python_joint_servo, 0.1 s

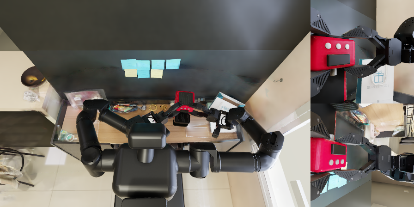R joints -40 -98 64 -103 43 -50 -47, 353 -248 301, 36 93 -1, -3 3 100, 71. L joints 99 154 71 -139 -17 60 10, 361 -201 301, 57 -82 0, 0 0 -100, 70. Camera -170 -33 1296, 48 -1 -88, 0 -100 1
right.servo_j([-0.699, -1.713, 1.122, -1.803, 0.754, -0.875, -0.818])
right.gripper.move(0.071)
left.servo_j([1.731, 2.684, 1.236, -2.434, -0.296, 1.048, 0.168])
left.gripper.move(0.070)

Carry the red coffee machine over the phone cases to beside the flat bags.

right.servo_j([-0.701, -1.699, 1.117, -1.738, 0.768, -0.920, -0.854])
right.gripper.move(0.029)
left.servo_j([1.730, 2.725, 1.247, -2.377, -0.293, 1.025, 0.169])
left.gripper.move(0.029)
